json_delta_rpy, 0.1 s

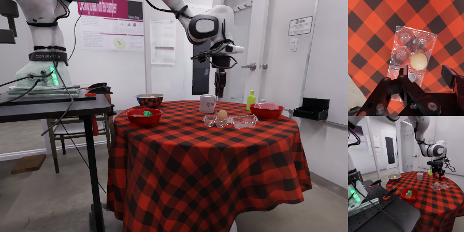R 642 -285 133, 0 -1 -100, 46 89 0, 62. Camera 128 -961 248, 39 89 -24, 91 -41 0

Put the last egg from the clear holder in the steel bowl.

{}
